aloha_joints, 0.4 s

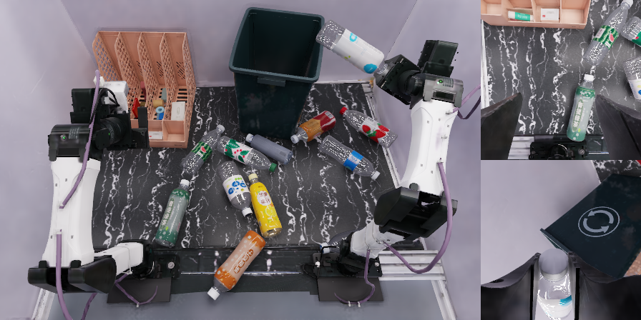R joints -17 91 106 -55 -8 111, 433 -380 384, 78 -11 -62, -49 51 -71, 29. L joints 0 68 89 -68 0 0, 266 307 315, 70 1 -71, 1 -100 0, 88. Camera -178 13 947, 51 0 -86, 0 -100 0
[-0.001, 1.185, 1.554, -1.179, 0.002, 0.004, 1.00, -0.299, 1.581, 1.855, -0.958, -0.136, 1.944, 0.33]

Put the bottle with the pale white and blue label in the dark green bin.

[-0.001, 1.185, 1.554, -1.179, 0.002, 0.004, 1.00, -0.041, 1.815, 2.206, -0.626, 0.031, 1.523, 0.00]
